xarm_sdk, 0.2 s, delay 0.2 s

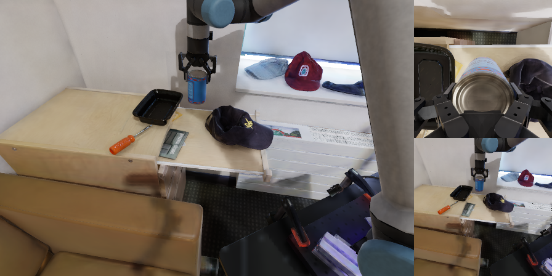R 727 128 136, 0 0 -100, -51 -86 0, 72. Camera 59 418 476, 67 -35 -66, -42 -90 5
arm.set_servo_cartesian([727.2, 128.4, 135.8, -179.9, -0.2, -30.9])
arm.set_gripper_position(717)

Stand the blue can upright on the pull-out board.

arm.set_servo_cartesian([727.5, 128.6, 118.4, -179.9, -0.3, -30.9])
arm.set_gripper_position(316)
